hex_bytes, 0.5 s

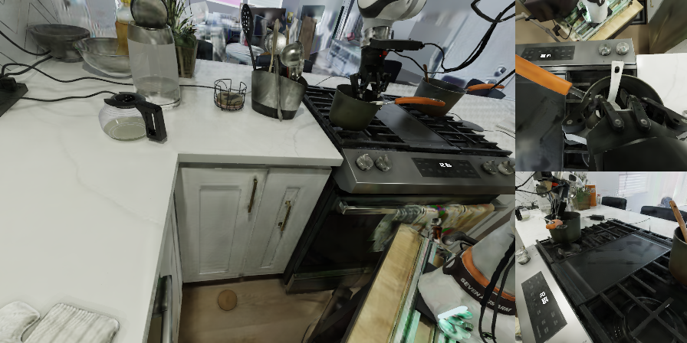R 421 249 754, 16 90 -40, -98 11 -14, 37. Camera 380, 10 63 77, 99 -16 0

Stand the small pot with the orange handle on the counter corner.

8028097F78028078098E5
